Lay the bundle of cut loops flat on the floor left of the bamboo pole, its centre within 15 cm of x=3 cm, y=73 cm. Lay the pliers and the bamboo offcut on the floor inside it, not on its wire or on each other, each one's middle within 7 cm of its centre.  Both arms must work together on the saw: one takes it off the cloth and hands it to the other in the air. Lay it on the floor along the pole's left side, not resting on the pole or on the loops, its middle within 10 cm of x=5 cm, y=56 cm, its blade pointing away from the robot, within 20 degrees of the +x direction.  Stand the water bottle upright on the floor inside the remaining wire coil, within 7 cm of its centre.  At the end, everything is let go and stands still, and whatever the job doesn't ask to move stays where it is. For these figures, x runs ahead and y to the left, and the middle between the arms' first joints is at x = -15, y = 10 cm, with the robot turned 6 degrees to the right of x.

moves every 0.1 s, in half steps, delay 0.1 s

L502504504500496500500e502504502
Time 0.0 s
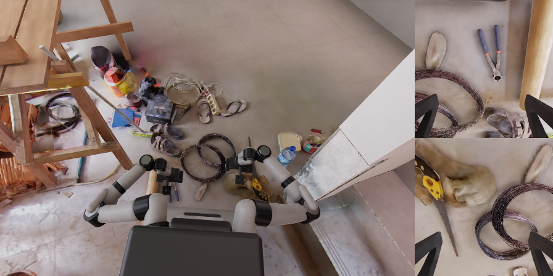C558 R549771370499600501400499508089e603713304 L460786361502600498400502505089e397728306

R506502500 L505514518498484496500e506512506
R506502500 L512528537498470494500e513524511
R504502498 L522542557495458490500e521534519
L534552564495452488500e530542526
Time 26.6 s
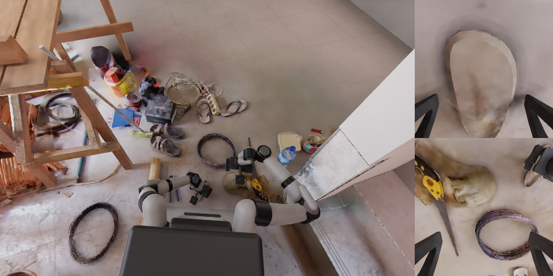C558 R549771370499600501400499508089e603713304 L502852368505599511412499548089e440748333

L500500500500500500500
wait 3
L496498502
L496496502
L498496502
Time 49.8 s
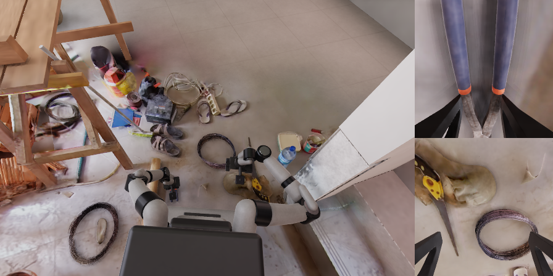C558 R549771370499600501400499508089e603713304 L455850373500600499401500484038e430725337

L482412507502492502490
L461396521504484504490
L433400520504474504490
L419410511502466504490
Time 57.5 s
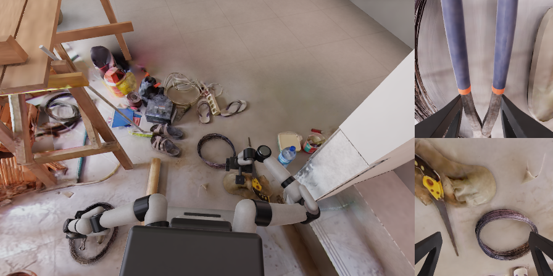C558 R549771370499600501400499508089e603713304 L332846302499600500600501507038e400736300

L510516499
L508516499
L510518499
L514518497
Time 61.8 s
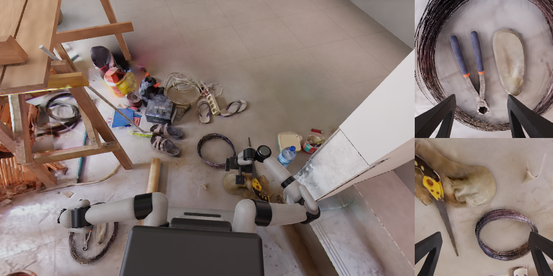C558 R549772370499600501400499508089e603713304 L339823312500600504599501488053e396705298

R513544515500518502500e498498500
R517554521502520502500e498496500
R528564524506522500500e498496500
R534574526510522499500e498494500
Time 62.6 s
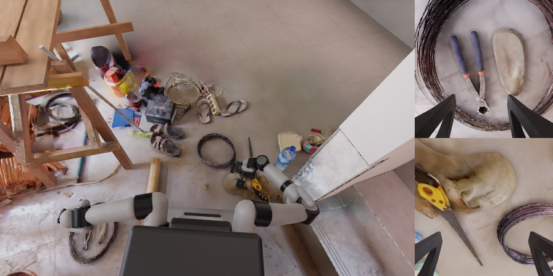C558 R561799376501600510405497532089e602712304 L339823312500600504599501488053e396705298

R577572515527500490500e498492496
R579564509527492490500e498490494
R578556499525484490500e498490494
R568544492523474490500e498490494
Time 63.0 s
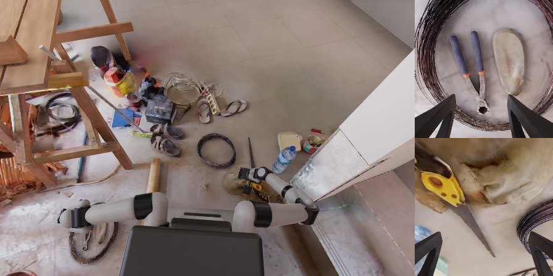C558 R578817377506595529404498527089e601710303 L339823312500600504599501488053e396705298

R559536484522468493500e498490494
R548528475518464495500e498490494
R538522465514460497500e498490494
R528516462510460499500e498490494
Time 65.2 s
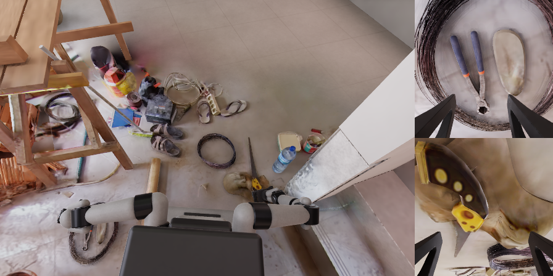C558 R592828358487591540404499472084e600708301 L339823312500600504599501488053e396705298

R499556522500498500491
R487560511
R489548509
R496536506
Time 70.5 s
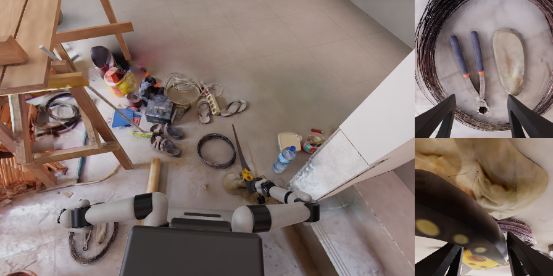C558 R575817370490588546408509462044e597703305 L339823312500600504599501488053e396705298

R322494570514476497490e464532569
R274478575518470497490e449536582
R254460570524468496490e436536586
R245442557530468498490e425532585
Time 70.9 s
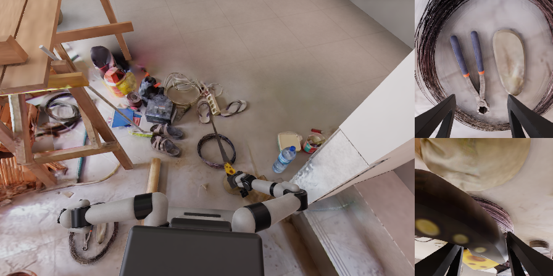C558 R538815383487583554416519449044e589708318 L339823312500600504599501488053e396705298

R250428535530468498490e419526580
R266422512528470500490e416520570
R300420499528474502490e423514555
R347432490522480503490e439510540
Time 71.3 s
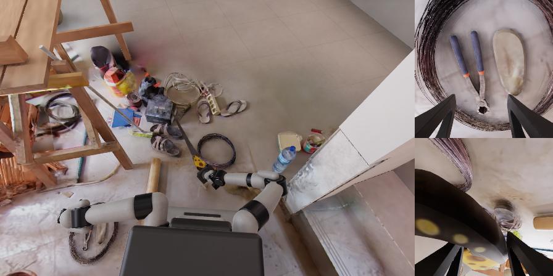C558 R499803387478573565427531440043e577712330 L339823312500600504599501488053e396705298

R403454490514488501490e460506525
R456478497506496502490e481504511
R486492501
R494494502
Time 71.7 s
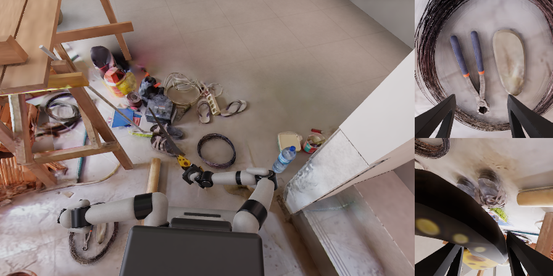C558 R482796385472568568431536437043e569714335 L339823312500600504599501488053e396705298

R494496502
R494496502
R496496502
hold
hold
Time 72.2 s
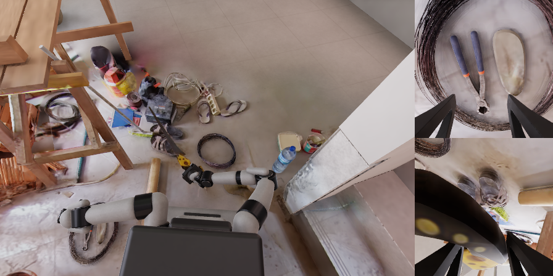C558 R482795385472567569431536437043e569714335 L339823312500600504599501488053e396706298

hold
L509504511500504498500e500502502
L531510542505512492500e500502506
L566516586513528483500e503502510
L607516639520544477500e503502516
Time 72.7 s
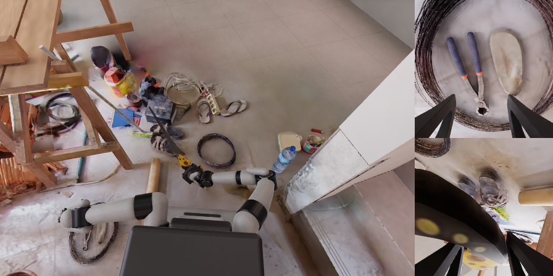C558 R482795385472567569431536437043e569714335 L342824314502600504598498482053e396706299

L642508675526556472500e505502520
L669490695532566470500e508500526
L694468700534578470500e510498529
L713442696536588474500e510496531
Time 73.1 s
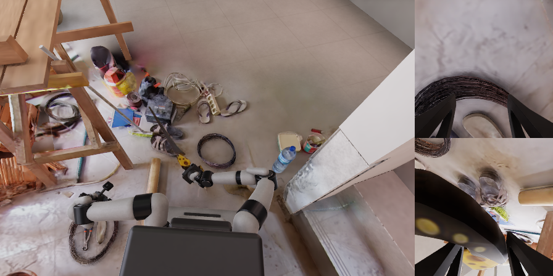C558 R482795385472567569431536437043e569714335 L375824351528595515576488436053e397706304

L727414685539594477500e512492535
L731392659541598481500e516488537
L721376630541598489500e519484539
L709368600542598497500e520480537
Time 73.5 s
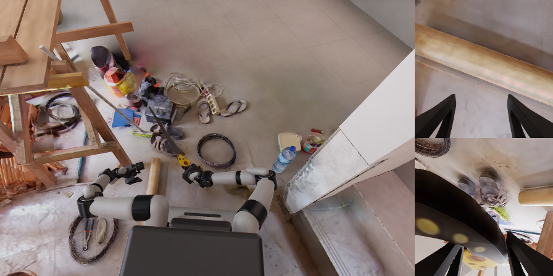C558 R482795385472567569431536437043e569714335 L420806383550586512517504401053e400704310

L691368573542596503500e520478537
L666374549541590509500e520476533
L638388529539580513500e520474529
L613404517535568516500e520476525
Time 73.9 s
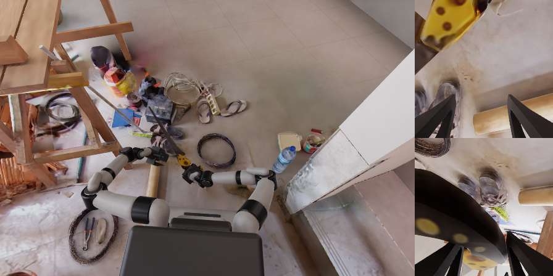C558 R482795385472567569431536437043e569714335 L451785393551586504461527412053e403701316

L585422510529554516500e515478519
L561440506523540513500e513484515
L534464504515524509500e509490507
L512484501506510504500e504494504
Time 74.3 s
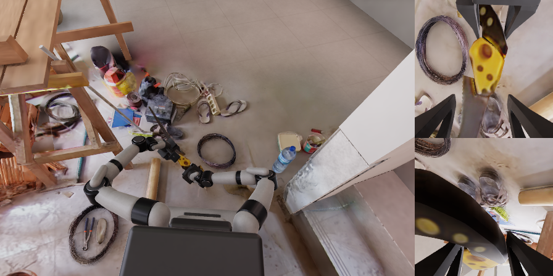C558 R482795385472567569431536437043e569714335 L467771395544590503432536437053e406697320

L502494502
L502494502
L502496502
hold
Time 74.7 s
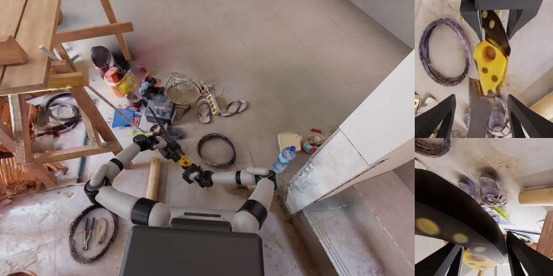C558 R482795385472567569431536437043e569714335 L468770395544590503430537439053e407697320

hold
hold
hold
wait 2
L502512498500500500535
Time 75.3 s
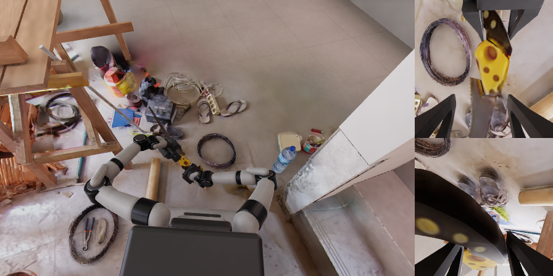C558 R482795385472567569431536437043e569714335 L468769395544590504429537440053e407697320

L506524498500498500535
L508532497500498500521
L512534495
L510528495
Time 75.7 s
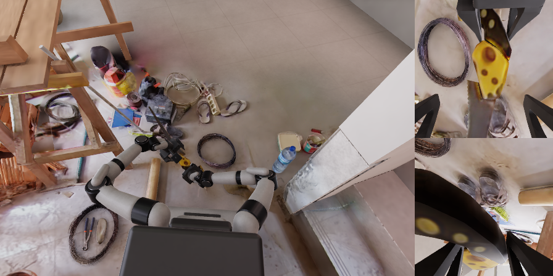C558 R482795385472567569431536437043e569714335 L469773395543590504429537440087e407698321

L510528497
L510530497
L510534495498496498500
L506532498
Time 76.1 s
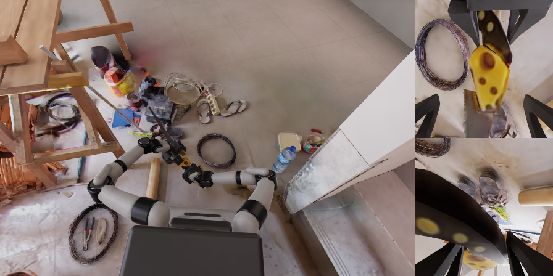C558 R482795385472567569431536437043e569714335 L471778394544590504429537440087e408701322

L506528500
L506526500
L506520498
L504518500
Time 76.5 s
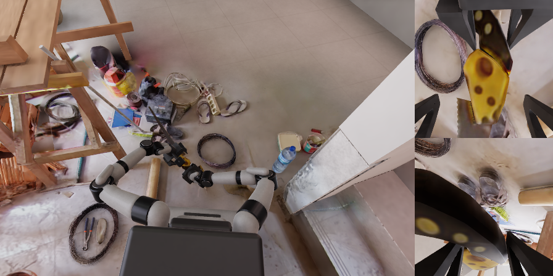C558 R482795385472567569431536437043e569714335 L472782394544590503430537439087e408703323

L504518502
L506520500
L506520500
L506516500
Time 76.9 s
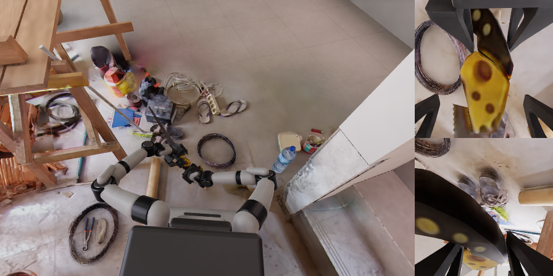C558 R482795385472567569431536437043e569714335 L473785394544590503430537439087e409704324

L504516500
L504514500
L504514500
L504514500
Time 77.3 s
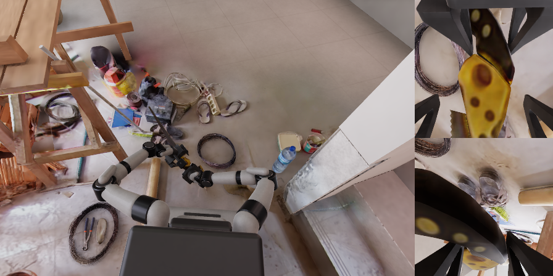C558 R482795385472567569431536437043e569714335 L474787394544590503430537439087e409706325

L504514500
L504514500
L504514502
L504514502
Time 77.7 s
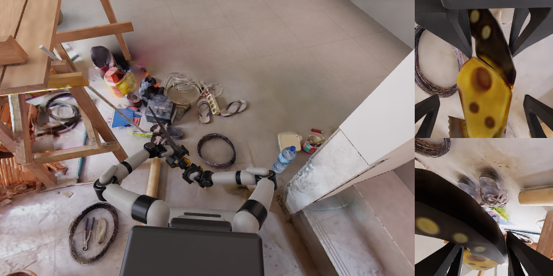C558 R482795385472567569431536437043e569714335 L475789394544590503430537439087e409707325

L506514502
L506514500
L504512500
L502510500
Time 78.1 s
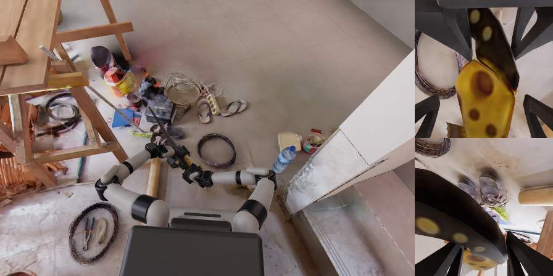C558 R482795385472567569431536437043e569714335 L476790394544590503430537439087e410708326

L500506500
L500504500
L500504500
L500504500
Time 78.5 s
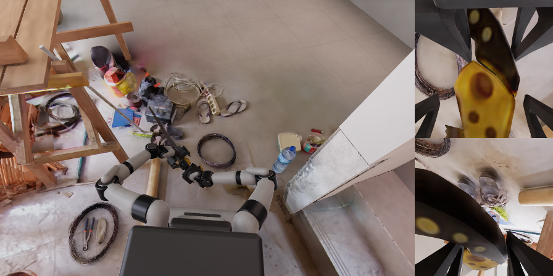C558 R482795385472567569431536437043e569714335 L476791394544590503430537439087e410708326

L500504500
hold
hold
hold
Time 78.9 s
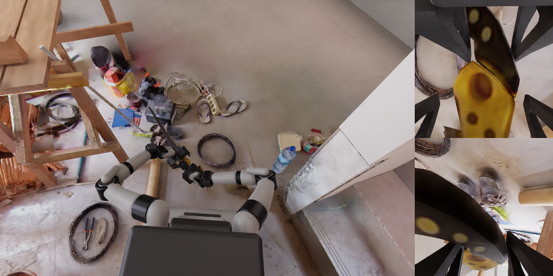C558 R482795385472567569431536437043e569714335 L476791394544590504430537439087e410708326

hold
L500500500500500500460
L500500500500500500460
L500500500500500500460
L500498502500500498460
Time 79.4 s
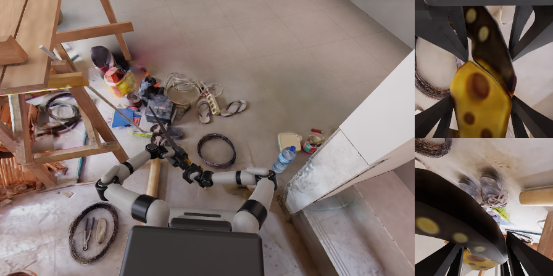C558 R482795386473567569431536438043e569714335 L476792394544590504430537439057e410709326

L500498500500500498460
L500500500500498500460
hold
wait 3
R500500500500500500533
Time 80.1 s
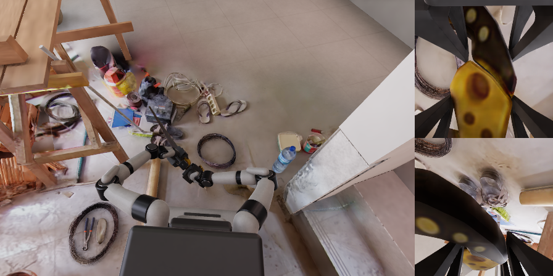C558 R482795386473567569431536438043e569714335 L476792394544590504430537439057e410709326

R500500500500500500533
R500500500500500500529
R500500500500500500509
hold
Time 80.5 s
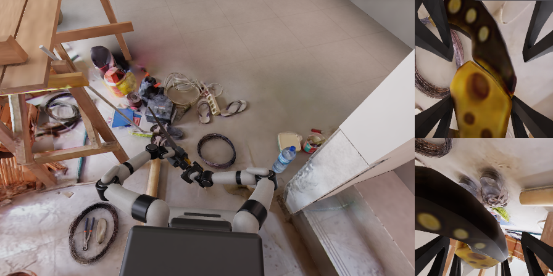C558 R482795386473567569431536438074e570713334 L476792394544590504431537438057e410709326

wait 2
R509482479
R515462461
R533442450500502500500
R553438450500506498500
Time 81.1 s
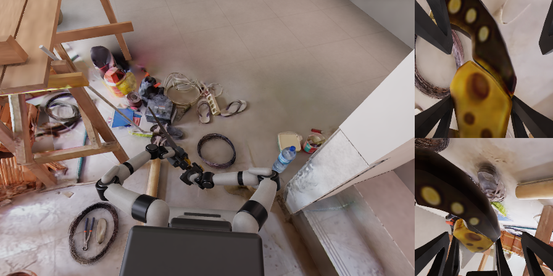C558 R482789380471566569431535437074e573710333 L476792394544590504431537438057e410709326

R577438477500520502500
R591440506502532504500
R598442520503536508500
R596440524503536508500
